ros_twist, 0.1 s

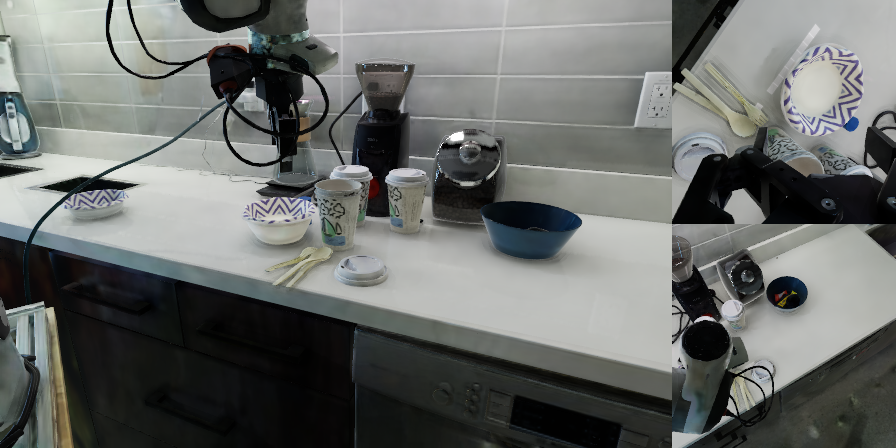R 472 112 183, 13 31 -94, 31 89 34, 83. Camera 131 -566 338, 52 78 -35, 83 -56 -1

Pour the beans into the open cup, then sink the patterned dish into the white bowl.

twist: {linear: {x: 0.000, y: 0.000, z: 0.000}, angular: {x: 0.00, y: 0.00, z: 0.00}}
gripper: {position: 0.084}
